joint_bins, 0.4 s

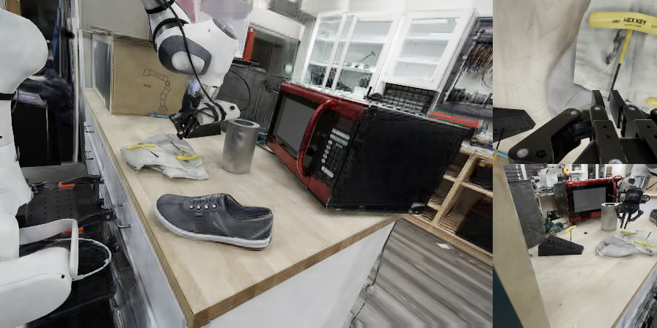R joints 76 -29 -87 -145 -3 138 -112, 441 19 79, 0 46 -89, -97 -22 -11, 14. Camera 127 -662 311, 61 70 -37, 78 -59 19

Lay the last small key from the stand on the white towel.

113 124 145 131 127 116 132 42
